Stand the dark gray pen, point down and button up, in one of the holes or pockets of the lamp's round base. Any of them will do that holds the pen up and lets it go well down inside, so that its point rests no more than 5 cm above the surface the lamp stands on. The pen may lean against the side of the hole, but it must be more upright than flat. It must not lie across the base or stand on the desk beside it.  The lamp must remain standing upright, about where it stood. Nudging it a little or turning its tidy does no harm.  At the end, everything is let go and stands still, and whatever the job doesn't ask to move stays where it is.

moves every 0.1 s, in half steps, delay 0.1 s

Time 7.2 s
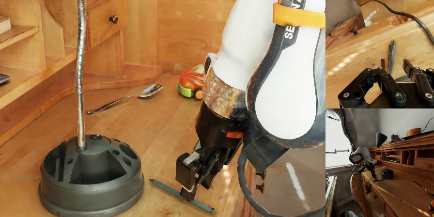C524 R509609409477595521433500426038e564455367

R502520504
R502520504
R502516504
R501514506
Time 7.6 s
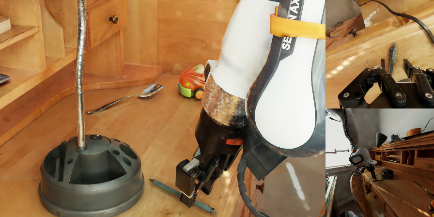C524 R509612408477595521433500426038e562457368

R501512506
R501510506
R502510507
R502510507
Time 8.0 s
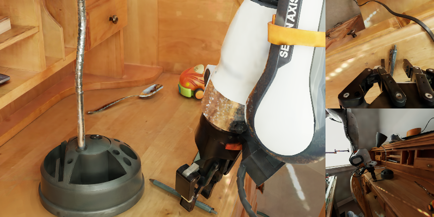C524 R509613408478595521433500426038e561458369

R502510507
R501510506
R501510506
R501512506
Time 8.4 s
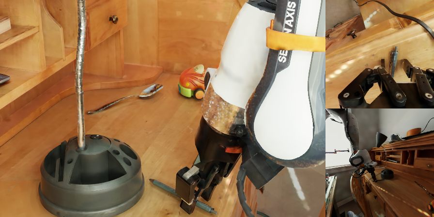C524 R509614409477595521433500426038e560459369

R502514504
R500500500
R500500500500500500500
hold
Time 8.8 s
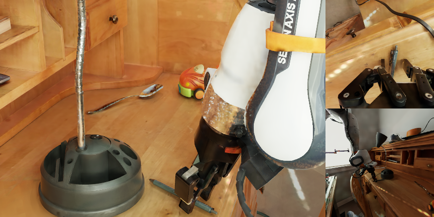C524 R509614409477595521433500426038e560459369

hold
hold
R500498500
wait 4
R500498500500500500462
R500498500500500500462
R500498500500500500464
R506500499498500499474
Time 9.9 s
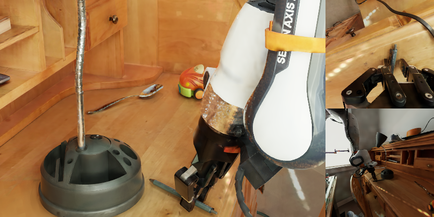C524 R508614409476595522433500426021e560459369

R506502499498500499484
R506502499498500499487
R506502499498500499487
R506502499498500499487
R506502499
R506502499
R506502499
R506502499
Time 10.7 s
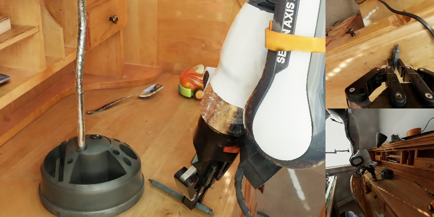C524 R508614409476595521433500426012e560459369

R528482504493510492490
R549462508487522487490
R555450510481532482490
R549438512479538484490
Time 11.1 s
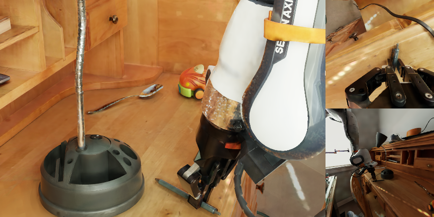C524 R512614409482597518429500430012e562457369

R532434507478540486490
R519436505477542487490
R506440502477542487490
R496444502476542489490
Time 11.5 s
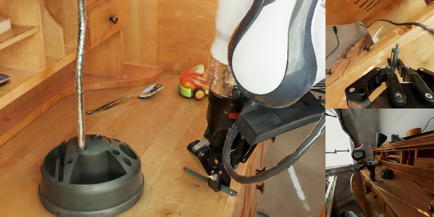C524 R519607411494599508416500446012e571450366

R490448503475542490490
R486450505473544492490
R484452508474544495490
R484452511474544495490
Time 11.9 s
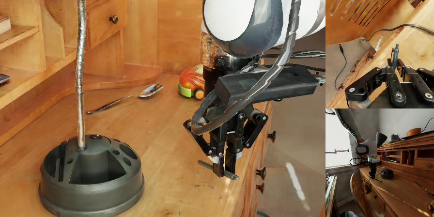C524 R520601411502600494406499465012e575448364

R483452512472542496490
R480452512471542498490
R475452513470542500490
R472452514472544501490
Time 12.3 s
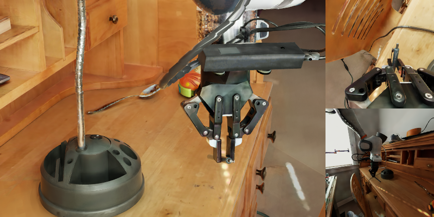C524 R520594411501597476401499489012e577447366

R469454514470544502490
R467456513470544502490
R463458515471542505490
R461460515471542505490
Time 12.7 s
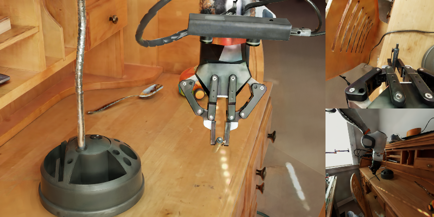C524 R518588411495593463400498508012e579447367

R457462517469542507490
R454464517471544508490
R450466519470544510490
R450466519471542511490
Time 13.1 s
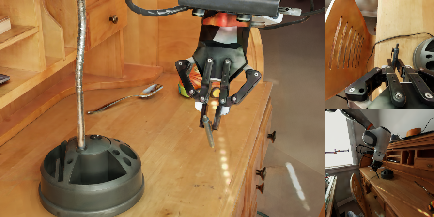C524 R513582411482585451404497529012e580448370

R446466521470542512490
R443466522472542514490
R438466521473542515490
R434468520474542518490
